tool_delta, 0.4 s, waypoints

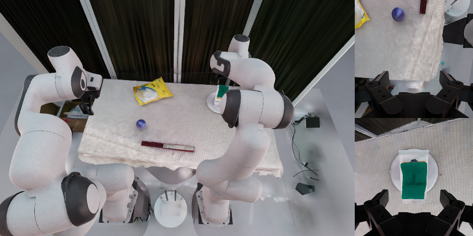R 302 960 782, 0 100 0, 96 0 -27, 85. L -381 811 524, 1 100 0, -1 0 -100, 85. Camera 1165, 1 87 49, 100 -1 0

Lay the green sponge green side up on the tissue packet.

done
